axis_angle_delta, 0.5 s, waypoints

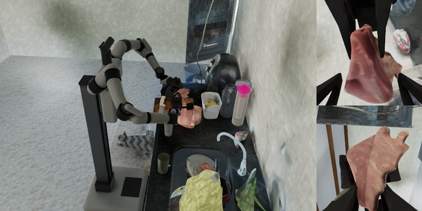R 437 -1 381, 6 97 22, 3 21 -98, 26. L 462 33 392, 71 -70 -13, 13 31 -94, 73. Camera 504 -1525 1339, -10 82 -56, 99 13 0

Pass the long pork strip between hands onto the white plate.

right position: 1.3 -6.8 -1.8; rotation: -0.89 -0.38 -0.25 12.1; gripper: 0.0
left position: -3.4 6.1 0.0; rotation: -0.09 0.89 0.45 9.8; gripper: 7.4
